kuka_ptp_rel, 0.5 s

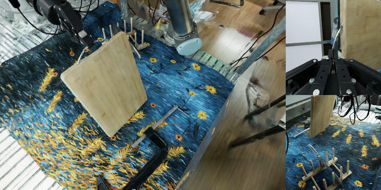R joints -44 -63 60 -17 -40 -72, 555 -18 344, 10 97 -23, -3 -23 -97, 5. Camera 737 296 655, -41 -28 -87, -61 79 3

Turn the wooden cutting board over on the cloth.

PTP_REL {A1 -0.09, A2 -0.19, A3 0.51, A4 -0.01, A5 0.14, A6 -0.13}
GRIP(20.1)
